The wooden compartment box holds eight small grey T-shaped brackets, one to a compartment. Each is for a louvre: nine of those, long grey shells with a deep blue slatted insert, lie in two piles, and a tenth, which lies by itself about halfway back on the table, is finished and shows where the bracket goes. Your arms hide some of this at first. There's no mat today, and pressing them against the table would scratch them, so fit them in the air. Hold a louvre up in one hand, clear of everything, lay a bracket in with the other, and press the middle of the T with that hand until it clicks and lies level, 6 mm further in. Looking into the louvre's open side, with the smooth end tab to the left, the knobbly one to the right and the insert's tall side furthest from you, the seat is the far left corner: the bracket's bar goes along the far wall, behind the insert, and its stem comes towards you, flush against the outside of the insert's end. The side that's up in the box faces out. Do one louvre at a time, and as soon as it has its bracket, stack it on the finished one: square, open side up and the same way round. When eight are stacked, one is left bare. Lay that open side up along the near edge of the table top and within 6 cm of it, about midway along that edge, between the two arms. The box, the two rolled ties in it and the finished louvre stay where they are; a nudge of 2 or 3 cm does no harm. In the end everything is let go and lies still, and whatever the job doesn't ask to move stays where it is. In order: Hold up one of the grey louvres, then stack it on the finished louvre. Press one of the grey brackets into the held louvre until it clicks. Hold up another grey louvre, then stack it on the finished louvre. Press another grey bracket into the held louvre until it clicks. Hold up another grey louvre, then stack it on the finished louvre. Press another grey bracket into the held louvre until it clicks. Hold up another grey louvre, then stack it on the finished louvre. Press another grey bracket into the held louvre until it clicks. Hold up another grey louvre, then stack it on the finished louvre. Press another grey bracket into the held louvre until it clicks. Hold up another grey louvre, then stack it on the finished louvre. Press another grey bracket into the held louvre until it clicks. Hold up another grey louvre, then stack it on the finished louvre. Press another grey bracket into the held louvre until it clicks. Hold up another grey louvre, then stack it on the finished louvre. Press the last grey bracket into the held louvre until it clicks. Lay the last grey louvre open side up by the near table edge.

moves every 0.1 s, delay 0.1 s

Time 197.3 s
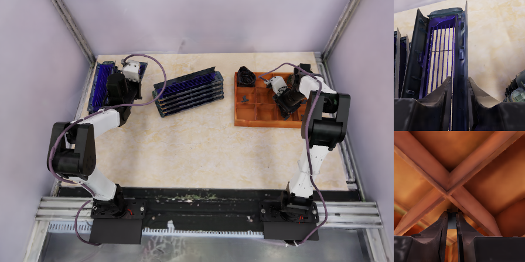C561 R579736396477594524574501567011 L428704418513534593597514482018

L503458477504508502490
L503455477505509502490
L503460474504509503490
L504459468503510503490
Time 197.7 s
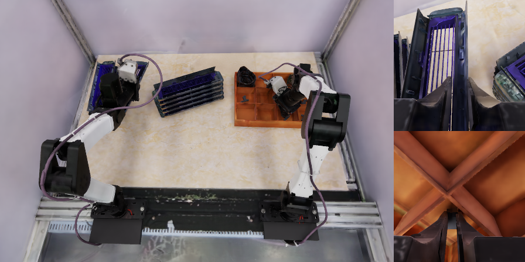C561 R579736396477594524574501567011 L430695411519533592596513475018

L502461476504508503490
R500497501 L504461474505510502490
R500495501 L506464472503511502490
R500493501501500500500 L509459467503513502490
